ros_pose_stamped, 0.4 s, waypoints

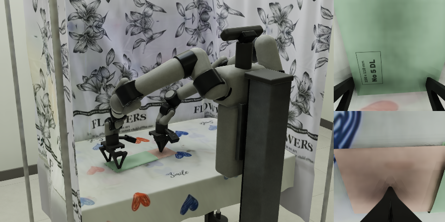R 421 73 15, 3 3 -100, -6 100 3, 0. L 411 322 17, -6 1 -100, -100 -3 6, 90. Camera -1131 1080 824, 79 -53 -32, -56 -83 0
right_pose: {position: {x: 0.4211, y: 0.0729, z: 0.0151}, orientation: {x: -0.028, y: 0.999, z: 0.017, w: 0.013}}
right_gripper: {position: 0.0000}
left_pose: {position: {x: 0.4105, y: 0.3217, z: 0.0174}, orientation: {x: 0.719, y: -0.695, z: -0.024, w: 0.019}}
left_gripper: {position: 0.0900}

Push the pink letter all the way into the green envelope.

right_pose: {position: {x: 0.4168, y: 0.0628, z: 0.0406}, orientation: {x: -0.033, y: 0.999, z: 0.010, w: 0.009}}
right_gripper: {position: 0.0400}
left_pose: {position: {x: 0.4048, y: 0.3204, z: 0.0114}, orientation: {x: 0.716, y: -0.697, z: -0.029, w: 0.025}}
left_gripper: {position: 0.0893}
